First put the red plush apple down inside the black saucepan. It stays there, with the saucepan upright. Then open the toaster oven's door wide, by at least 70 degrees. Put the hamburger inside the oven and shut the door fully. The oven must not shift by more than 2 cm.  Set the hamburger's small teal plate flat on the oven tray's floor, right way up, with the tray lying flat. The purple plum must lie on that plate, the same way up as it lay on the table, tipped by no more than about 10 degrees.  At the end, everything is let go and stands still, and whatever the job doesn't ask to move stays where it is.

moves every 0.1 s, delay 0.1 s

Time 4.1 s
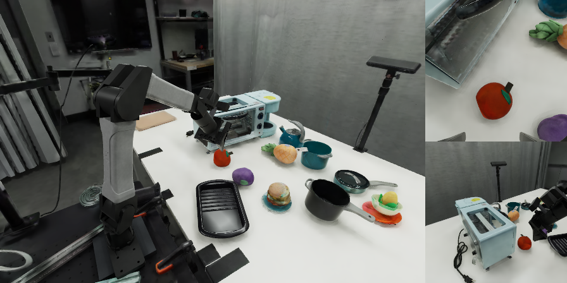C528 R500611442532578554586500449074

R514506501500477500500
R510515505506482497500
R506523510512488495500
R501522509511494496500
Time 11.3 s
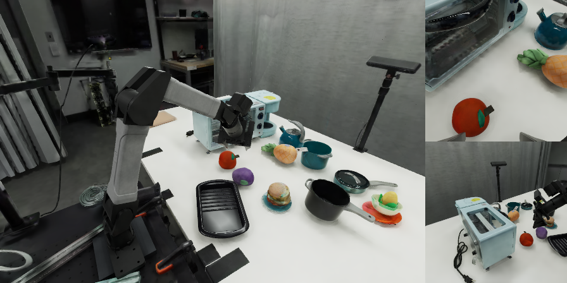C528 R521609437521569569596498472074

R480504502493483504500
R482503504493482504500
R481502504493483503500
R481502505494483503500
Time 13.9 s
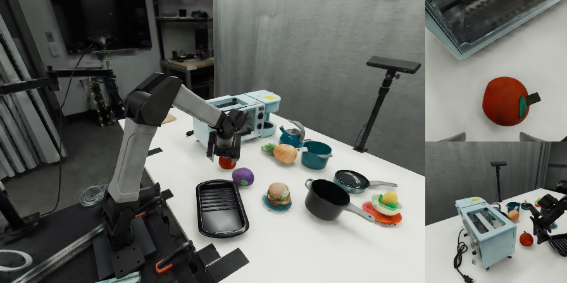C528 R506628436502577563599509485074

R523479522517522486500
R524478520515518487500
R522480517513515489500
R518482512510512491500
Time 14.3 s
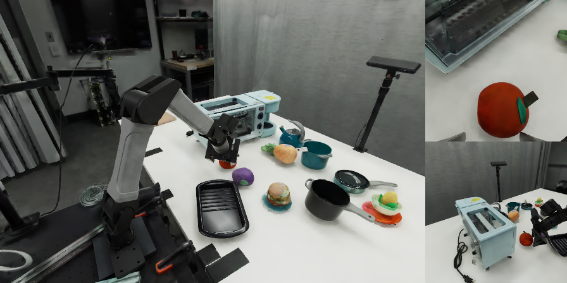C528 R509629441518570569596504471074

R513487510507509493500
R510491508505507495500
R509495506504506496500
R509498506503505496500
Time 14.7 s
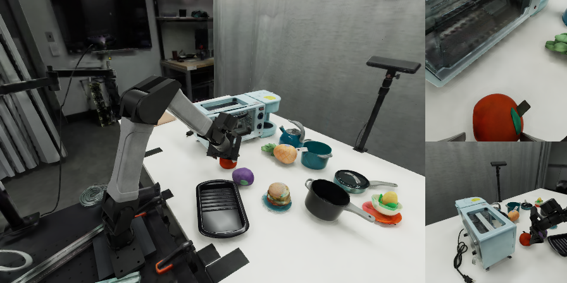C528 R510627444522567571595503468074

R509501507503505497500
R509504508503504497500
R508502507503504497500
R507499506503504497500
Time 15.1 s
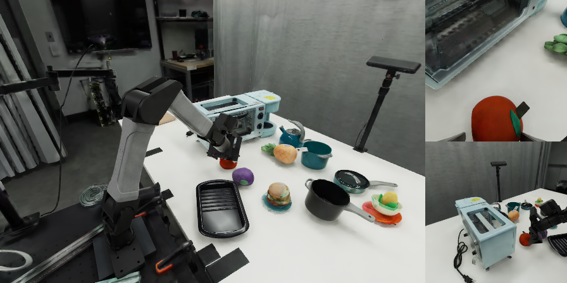C528 R511629444523567571595502467074

R506497505502504497500
R506496505502504497500
R506496505502504498500
R506496504503504498500
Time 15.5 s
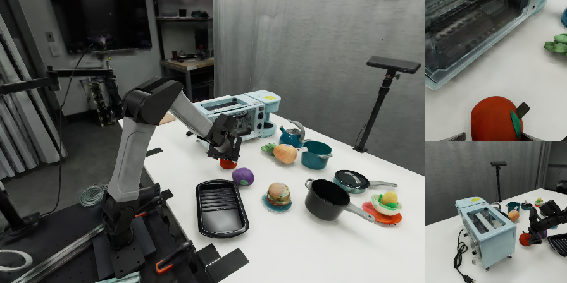C528 R511629445524566571594501467074

R506496504502503498500
R504497503502502498500
R503499502
R502499501
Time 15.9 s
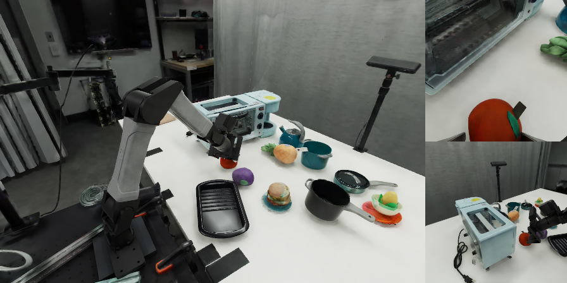C528 R513628446527564572594501465074

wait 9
R501501499
R502502500
R503503501
R504503502
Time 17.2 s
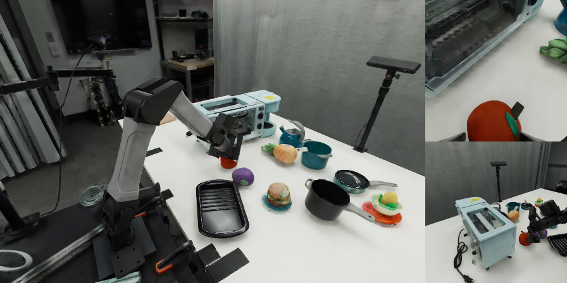C528 R513629446527564572593501464074

R504501502
R504499502
R503498502
R503497502
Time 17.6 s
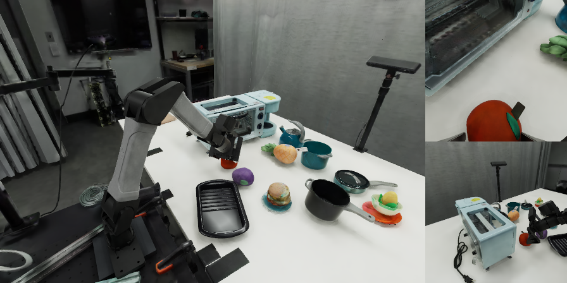C528 R513630446527565571593501464074

R503497502
R503497502
R501498502
hold
hold
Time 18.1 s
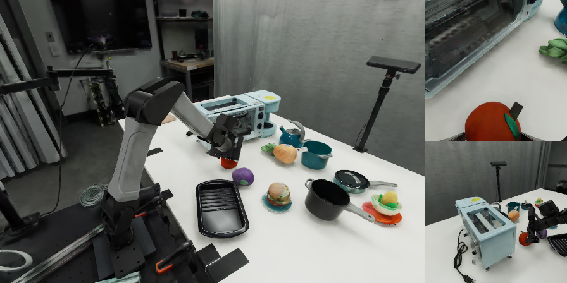C528 R514629447527564572593500464074

hold
R500500500500500500495
R500500500500500500495
R499500500500500500490
R499500500500500500490
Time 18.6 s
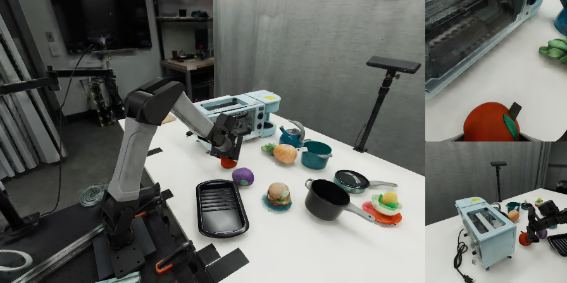C528 R514629447527564572593500464066

R500500499500500500491
R500500499500500500494
R500500499500500500495
R499500500500500500495
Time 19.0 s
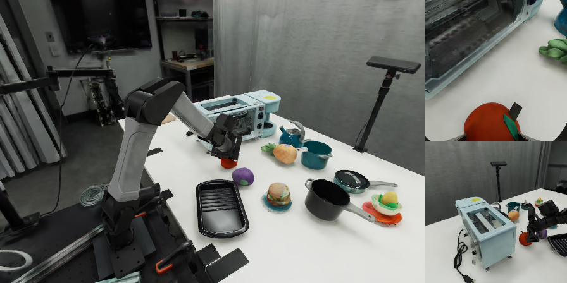C528 R514629447527564572593500464062

R499500500500500500505
hold
R500496499
R500492499
R500485499
R500477499
R502466497
R504456495
R513440486501505499500
R523428477501509499500
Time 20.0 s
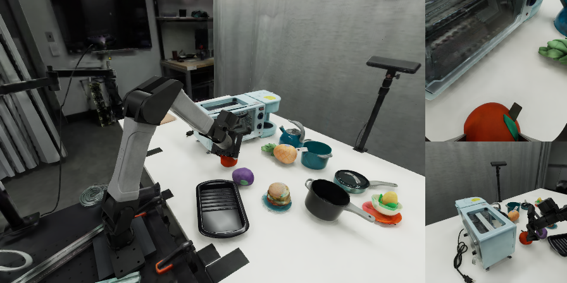C528 R514623446527566570593501464062

R533428464501514500500
R538435455500518501500
R533456452498518503500
R526475453497517504500
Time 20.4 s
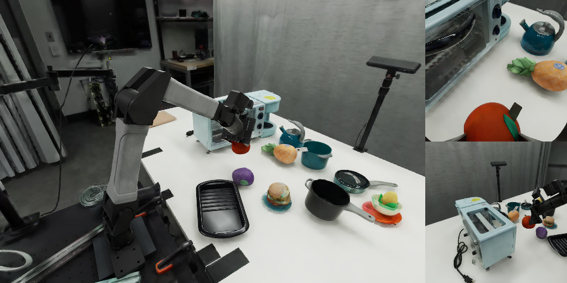C528 R529603438539562568587500451062

R520486458496515505500
R519487460497515504500
R524481462499516503500
R529480462500517501500
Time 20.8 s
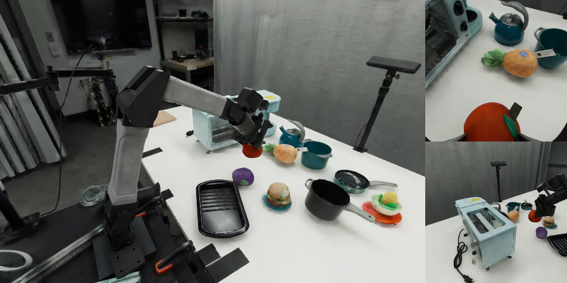C528 R537602426545566560580501439062

R521483470499514501500
R520487470499514502500
R520491469499514503500
R525492465499516504500
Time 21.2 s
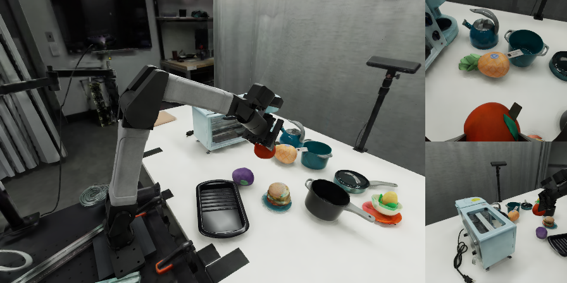C528 R545597418553565555572500430062

R522496469498514504500
R522500468498514505500
R520502467498514506500
R523502465498515506500
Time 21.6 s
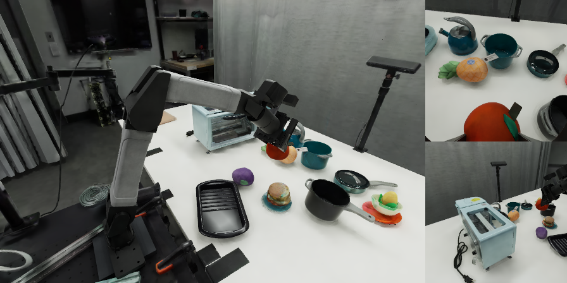C528 R555594410560564548562500422062

R519501469498514505500
R520500467498515505500
R520500467498517505500
R522500467498517505500
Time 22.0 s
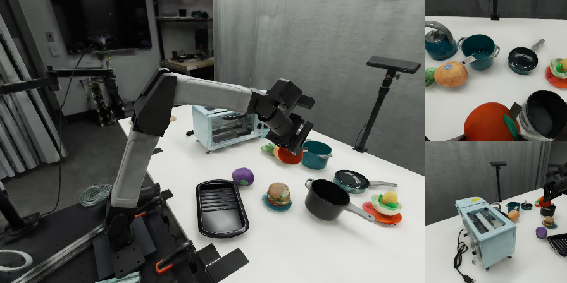C528 R563592402565565539552500414062

R524504462498517505500
R525508459498515506500
R523512461498513506500
R514512470499510506500
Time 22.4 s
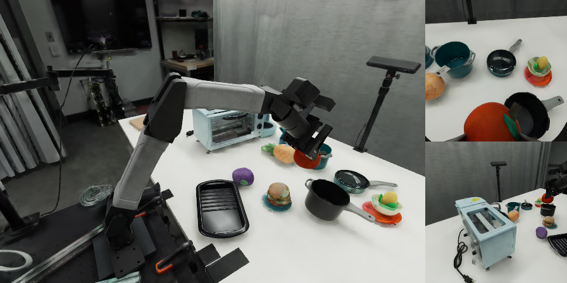C528 R574592392569565530540500408062

R509513476499510506500
R507511481499509505500
R509509483499509504500
R508509482499509504500
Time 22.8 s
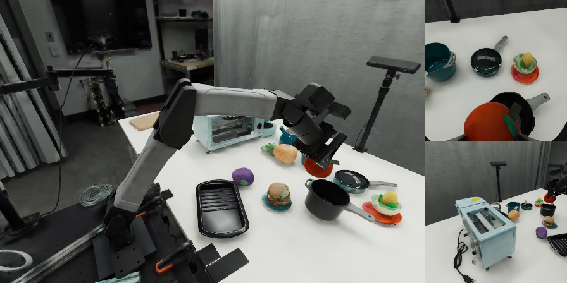C528 R579594387570567525534500406062

R506509481499509504500
R504508482499509504500
R502508485500508504500
R502507486500507504500
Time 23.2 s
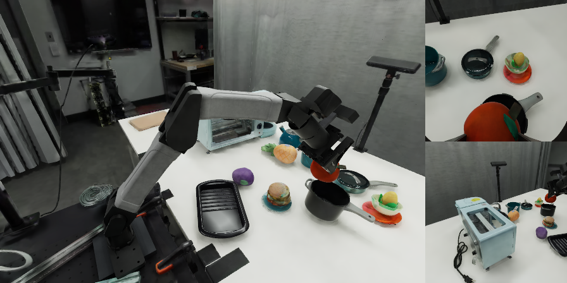C528 R582595383571567521528500404062

R503507487500507504500
R503507486499507503500
R501507488499506503500
R498507490499505504500
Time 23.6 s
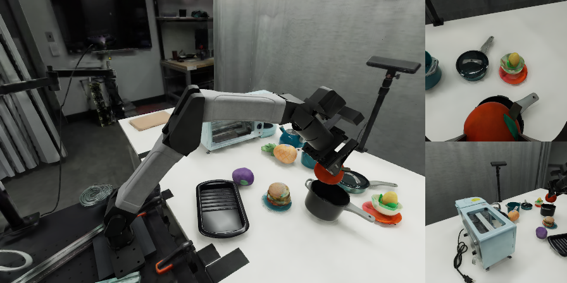C528 R583596381571567518525499403062

R498506492500504504500
R497506493500504503500
R497506492500504503500
R496506492500504503500
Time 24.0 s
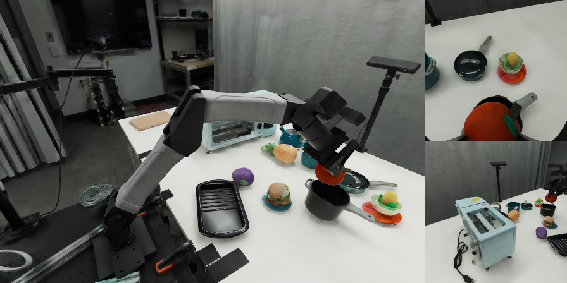C528 R584596381571568518524500403062

R496506493499503503500
R496505495499502503500
R497505498
R498503500
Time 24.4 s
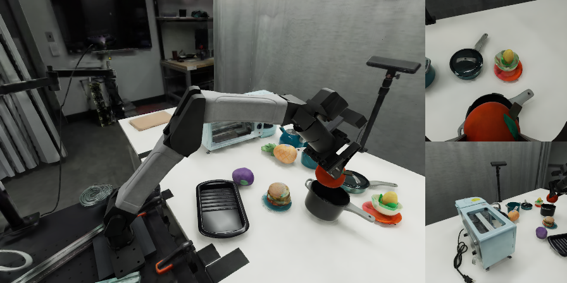C528 R583597379570569515522500402062

R500502501
hold
hold
hold
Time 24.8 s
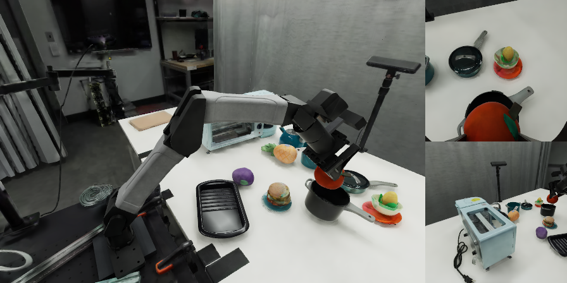C528 R583598379570570515521500402062

R501498501
R501497501
R501496501
R501496501
R501497501
R501497501
R501498501
R501497501
R500498501
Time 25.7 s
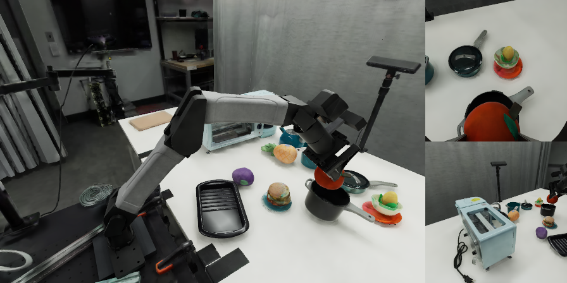C528 R583597379570570515521500402062

hold
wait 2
R508504502
R517509503
R522516503
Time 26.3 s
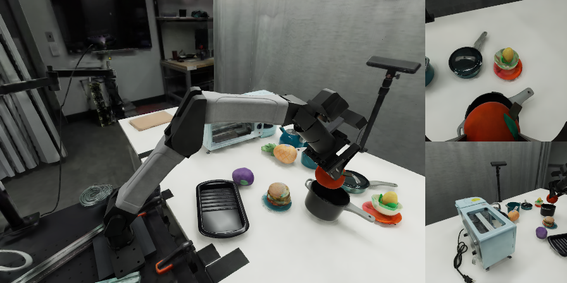C528 R586596379571569515521500402061

R519526503500500503500
R510535501499500507500
R504538500499500508500
R498538499499500509500
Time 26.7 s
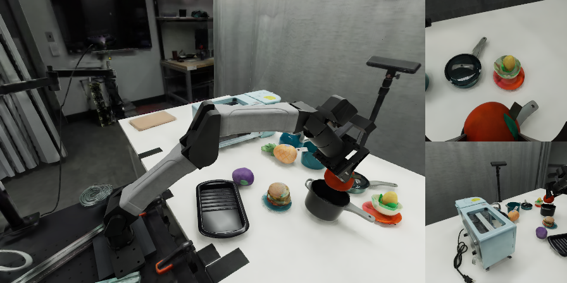C528 R592604381571569515521500402061

R496534498499500508500
R497523499499500506500
R498519499499500504500
R499516499500500503500
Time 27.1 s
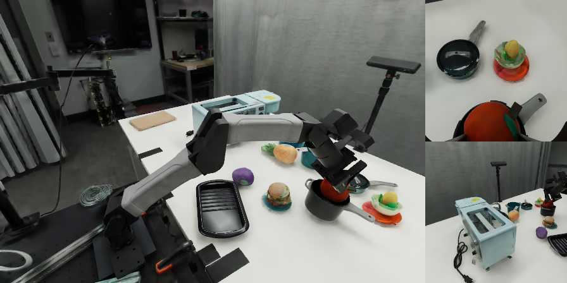C528 R591612381566574514521500402061

R499515499
R499518499500500503500
R499521499500500504500
R499522499499500504500
R499521499500500504500
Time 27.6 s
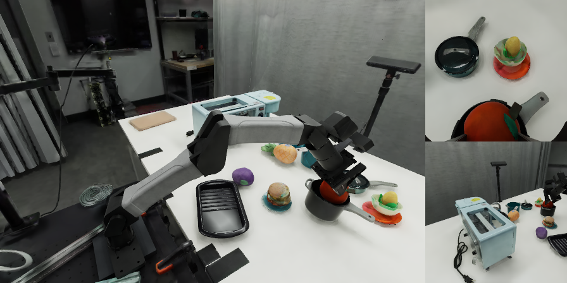C528 R591616381564575514521500402061

R499516499
R500510499
R500508499
R500507499
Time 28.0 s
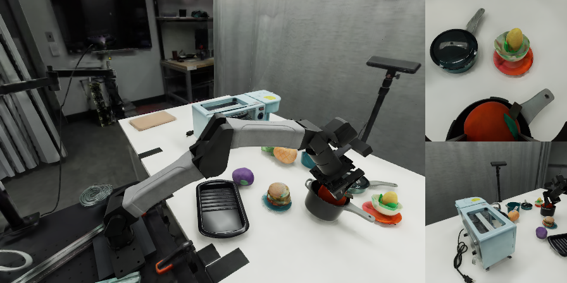C528 R591618381563576514521500402061

R500508499
R500507499
R500507499500500501514
R500507499500500501513
R500507499500500501508
R500506499
R500504499
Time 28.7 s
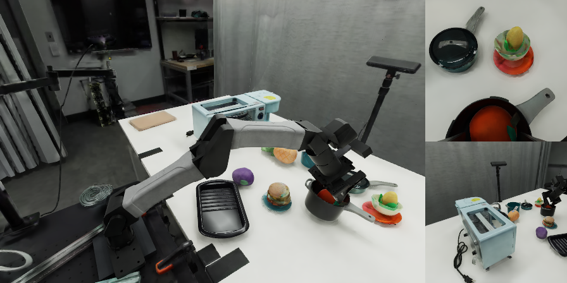C528 R591620381563577513521500402074

R501502499
hold
hold
hold
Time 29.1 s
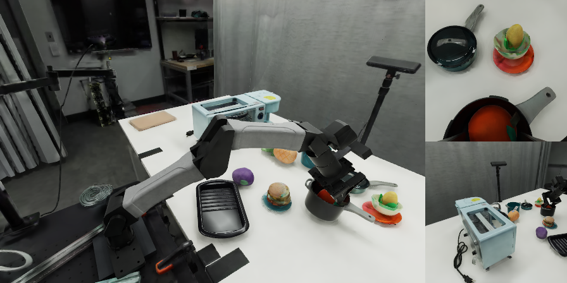C528 R591620380562577513521500402074

hold
hold
R501498501
hold
R501498501
hold
R501498501
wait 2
R501498501
hold
R501485500501500497500
R501471500501500495500
R496458507502499494500
R491445514503499493500
R482441524504498493500
R475440532506498494500
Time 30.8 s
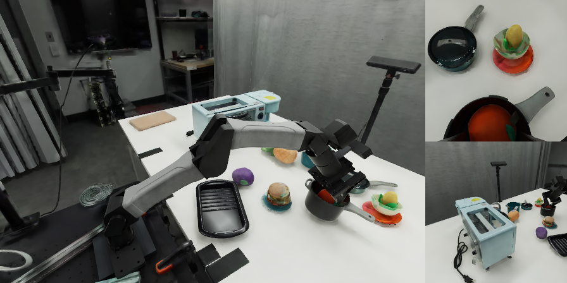C528 R589617381563577514521500402074

R470445540507497495500
R478457533506497495500
R477467531506498497500
R474472530506498498500
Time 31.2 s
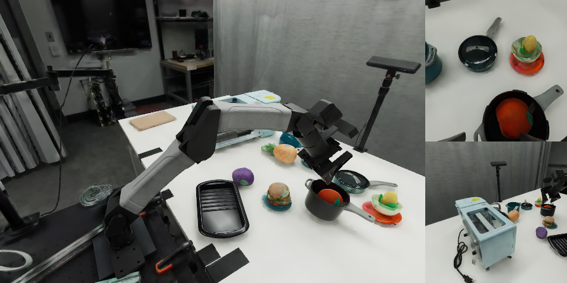C528 R582607392564574519525503403074

R468472533506498499500
R476469525506499497500
R476464531507498496500
R475462533508498495500
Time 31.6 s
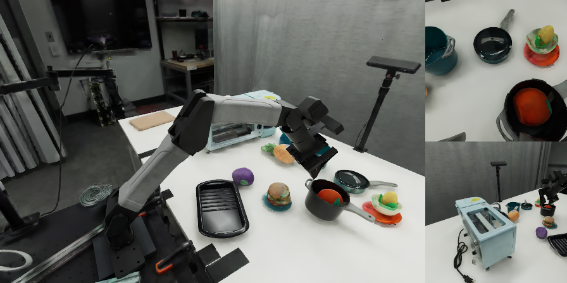C528 R575607399561576522526507404074

R469464535509498496500
R475468528508498497500
R474469530508498497460
R473469532508498497460
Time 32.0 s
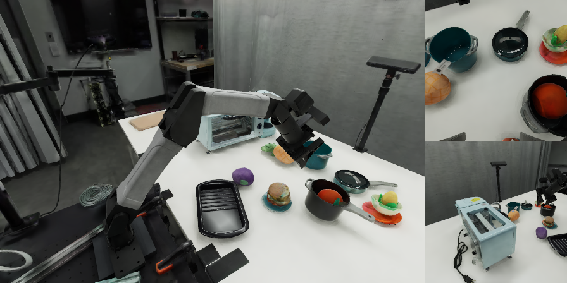C528 R568603408561574527528511405060

R466470535508497498471
R473470528507498498493
R472468529508498497507
R471469529508498497500
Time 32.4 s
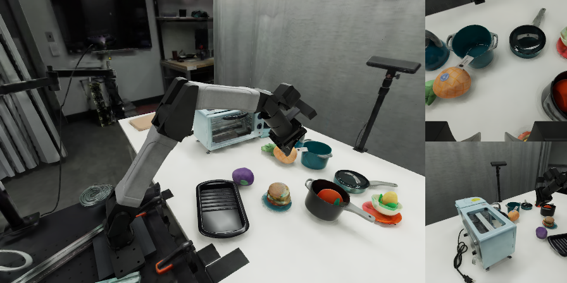C528 R561601418559574532531516406031

R466470532508498498500
R474471524507499498500
R472471527508498498500
R470471527508498498500
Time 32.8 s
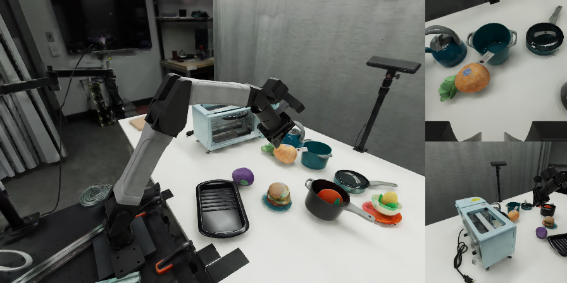C528 R554598427558573537533520408030

R466471530508498498500
R472472524507499498500
R471471526507499498500
R470471526508499498500
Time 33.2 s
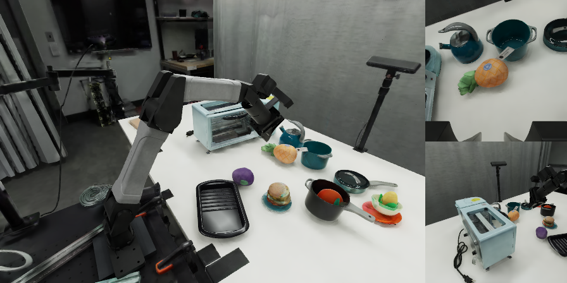C528 R546596436556572542536525410030

R467471529508499498500
R473473521507500498500
R472472522507500498500
R472472522507500498500
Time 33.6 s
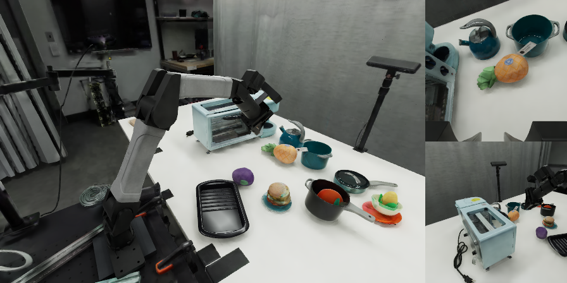C528 R538594445553570547539530413030

R468471526507500498500
R475472519506500498500
R473470522507500498500
R473467523508500498500
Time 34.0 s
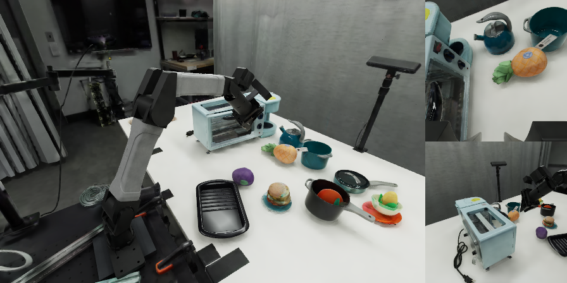C528 R530593453551570551540533415030

R472465526509500497500
R478465521508501497500
R480464520509500496500
R485463517509501496500
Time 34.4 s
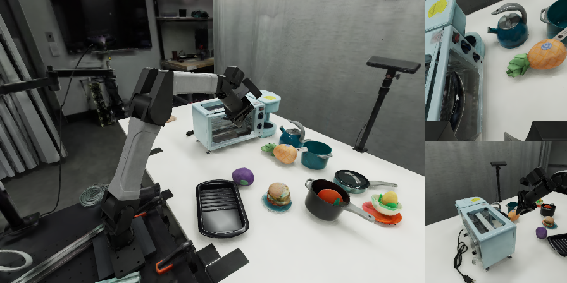C528 R523592461548569554541536416030

R487465514508501496500
R488465512507502496500
R489467512507501496500
R490470510506501496500
